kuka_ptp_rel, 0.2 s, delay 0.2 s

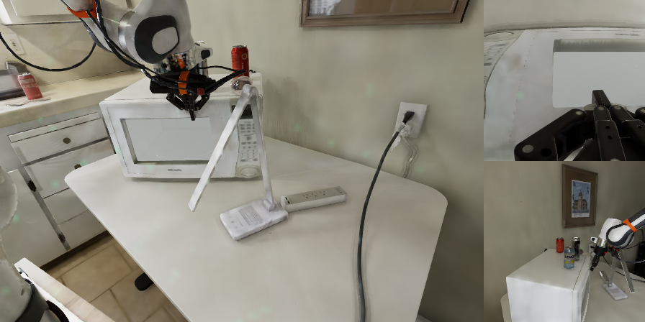R joints 22 0 -15 -133 14 151 -30, 578 86 265, 28 16 -95, -44 90 3, 0. Camera 12 -407 519, 75 43 -50, 47 -88 -5

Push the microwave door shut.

PTP_REL {A1 -0.14, A2 -2.98, A3 -0.12, A4 -3.14, A5 -0.38, A6 -1.79, A7 -0.24}
GRIP(0.4)
